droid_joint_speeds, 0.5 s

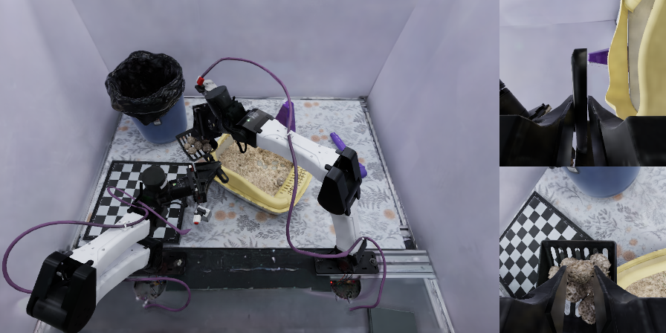R joints 53 116 112 -26 1 24, 342 165 260, 54 68 -49, 61 -72 -33, 26. L joints -21 49 12 34 51 94, 229 100 223, 31 -95 -3, 2 4 -100, 12. Camera -193 19 887, 54 -2 -84, -1 -100 2

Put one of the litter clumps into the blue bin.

[0.00, 0.00, 0.00, 0.00, -0.01, -0.01, 0.44, 0.01, 0.01, 0.00, 0.00, 0.01, -0.01, 1.00]
